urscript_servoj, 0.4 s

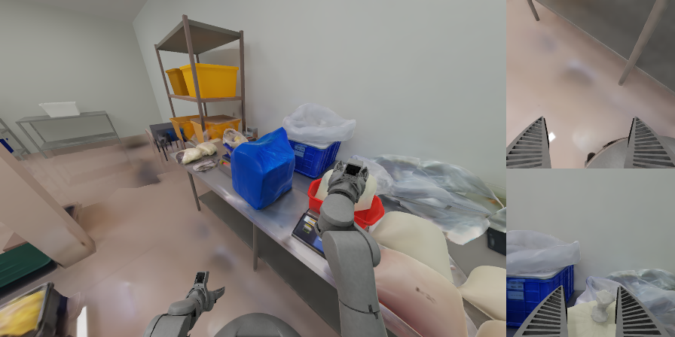R joints -64 8 -12 -146 -14 -42 -38, 547 -370 344, 79 -61 0, -61 -79 -1, 74. L joints 84 0 0 -113 0 48 0, 344 232 -225, 51 1 -86, 0 -100 -1, 119. Base. Camera 49 25 623, 86 1 -50, 1 -100 0
servoj([-1.1126, 0.1433, -0.2169, -2.5417, -0.2498, -0.7417, -0.6631]) # right
rq_move(99) # right
servoj([1.4690, 0.0002, 0.0000, -1.9775, 0.0081, 0.8437, 0.0013]) # left
rq_move(2) # left
set_base([0.000, 0.000, 0.0000])

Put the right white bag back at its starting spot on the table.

servoj([-1.1763, 0.0708, -0.1418, -2.6106, -0.1486, -0.7460, -0.5809]) # right
rq_move(138) # right
set_base([0.000, 0.000, -0.0031])
